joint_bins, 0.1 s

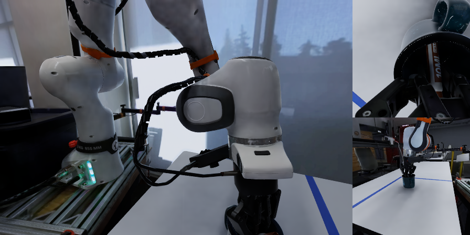R joints -12 16 -10 -144 -5 168 31, 458 -201 72, 10 -12 -99, 74 67 0, 29. Camera 348 -484 400, -16 95 -28, 99 16 -1

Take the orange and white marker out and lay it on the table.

127 128 129 129 128 127 128 0
